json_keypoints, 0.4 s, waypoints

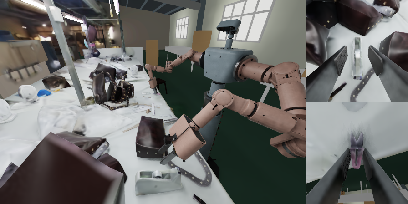R 348 -568 22, -23 15 -96, -57 -82 1, 25. L 639 437 209, 60 -10 -80, -17 -99 0, 43. Camera 769 747 652, -24 -84 -48, -96 28 -1
{"right": {"points": [375.4, -586.0, 137.8, 360.7, -549.8, 22.2, 335.3, -586.6, 22.6]}, "left": {"points": [567.1, 448.6, 303.9, 633.6, 405.5, 208.5, 644.1, 468.1, 208.6]}}

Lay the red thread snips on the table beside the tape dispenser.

{"right": {"points": [378.1, -588.0, 225.5, 357.6, -561.7, 109.8, 346.2, -578.2, 109.8]}, "left": {"points": [567.0, 448.5, 300.2, 633.1, 405.5, 204.4, 643.4, 467.5, 204.3]}}
